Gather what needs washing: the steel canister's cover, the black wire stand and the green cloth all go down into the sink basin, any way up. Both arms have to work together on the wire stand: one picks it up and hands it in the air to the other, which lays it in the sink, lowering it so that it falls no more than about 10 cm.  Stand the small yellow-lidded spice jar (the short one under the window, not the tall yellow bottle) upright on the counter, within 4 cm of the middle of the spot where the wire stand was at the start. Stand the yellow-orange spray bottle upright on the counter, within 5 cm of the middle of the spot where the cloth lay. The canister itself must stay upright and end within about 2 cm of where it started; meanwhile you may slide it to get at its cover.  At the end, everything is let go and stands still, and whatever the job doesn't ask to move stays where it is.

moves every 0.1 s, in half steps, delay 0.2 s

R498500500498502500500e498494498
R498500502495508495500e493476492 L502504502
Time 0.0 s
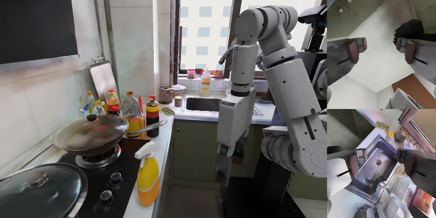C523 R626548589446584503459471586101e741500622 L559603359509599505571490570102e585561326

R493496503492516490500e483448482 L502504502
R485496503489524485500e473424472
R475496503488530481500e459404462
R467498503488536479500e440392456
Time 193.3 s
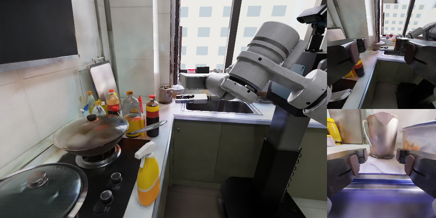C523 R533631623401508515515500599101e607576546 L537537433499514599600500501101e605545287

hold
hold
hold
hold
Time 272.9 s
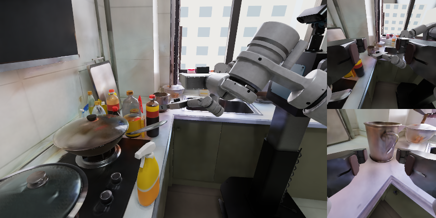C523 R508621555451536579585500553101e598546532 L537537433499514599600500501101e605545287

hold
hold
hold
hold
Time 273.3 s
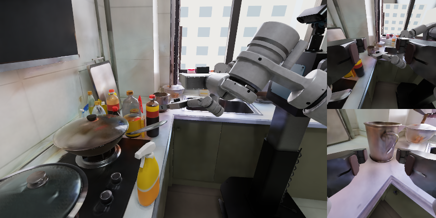C523 R508621555451536579585500553101e598546532 L537537433499514599600500501102e605545287

hold
hold
hold
hold
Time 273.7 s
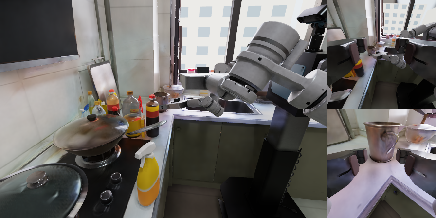C523 R508621555451536579585500553101e598546532 L537537433499514599600500501101e605545287

hold
hold
hold
hold
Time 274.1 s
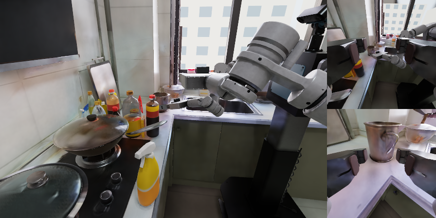C523 R508621555451536579585500553101e598546532 L537537433499514599600500501101e605545287

hold
hold
hold
hold
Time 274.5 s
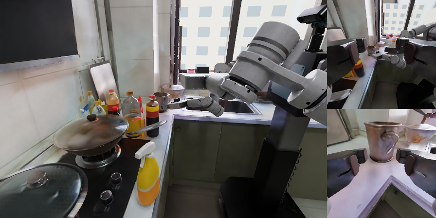C523 R508621555451536579585500553101e598546532 L537537433499514599600500501102e605545287

hold
hold
hold
hold
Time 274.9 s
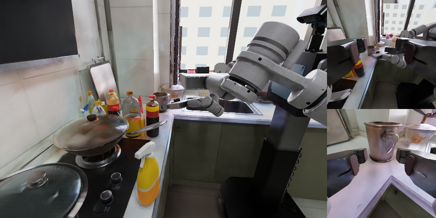C523 R508621555451536579585500553101e598546532 L537537433499514599600500501101e605545287

hold
hold
hold
hold
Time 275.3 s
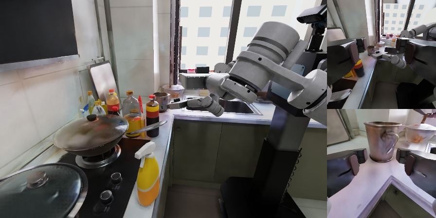C523 R508621555451536579585500553101e598546532 L537537433499514599600500501101e605545287

hold
hold
hold
hold
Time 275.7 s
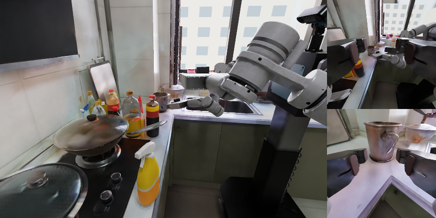C523 R508621555451536579585500553101e598546532 L537537433499514599600500501102e605545287

hold
hold
hold
hold
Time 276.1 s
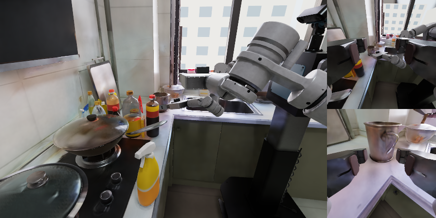C523 R508621555451536579585500553101e598546532 L537537433499514599600500501101e605545287

hold
hold
R496506509
R490510518
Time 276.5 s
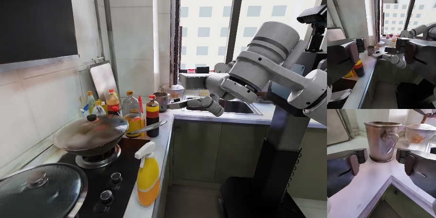C523 R508621555451536579585500553101e598547532 L537537433499514599600500501101e605545287

R487512524
R486512526
R489512524
R493506515
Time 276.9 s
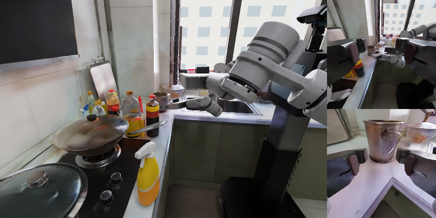C523 R506623557450536579585501553101e598547533 L537537433499514599600500501101e605545287

R493506515
R490510518
R487512524
R487512524
